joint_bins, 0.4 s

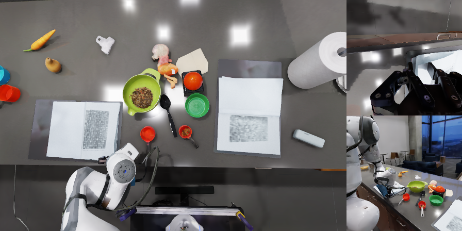R joints 18 6 23 -147 72 162 -25, 360 335 31, 3 48 -88, 4 88 48, 39. Camera 448 -16 867, 13 6 -99, -4 -100 -6

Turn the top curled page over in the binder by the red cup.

125 125 128 129 132 124 125 115
